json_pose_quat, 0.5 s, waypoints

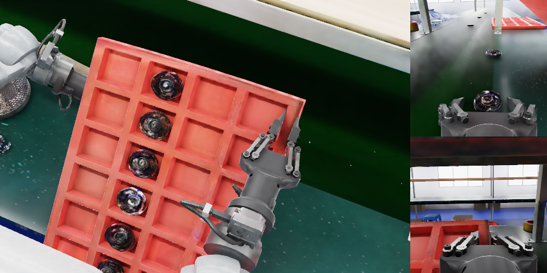R 464 -188 239, 100 0 -10, 0 -100 -1, 19. L 480 100 7, 10 -91 -40, -99 -11 -1, 81. Camera 38 -222 984, 41 17 -90, 39 -92 0
{"right": {"position": [0.464, -0.188, 0.239], "rotation": [0.004, -0.741, 0.003, -0.671], "gripper": 0.019}, "left": {"position": [0.480, 0.100, 0.007], "rotation": [0.363, 0.621, -0.562, 0.409], "gripper": 0.081}}

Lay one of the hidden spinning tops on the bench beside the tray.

{"right": {"rotation": [0.004, -0.742, 0.003, -0.671], "gripper": 0.000}, "left": {"position": [0.475, 0.099, 0.008], "rotation": [0.364, 0.624, -0.560, 0.405], "gripper": 0.020}}
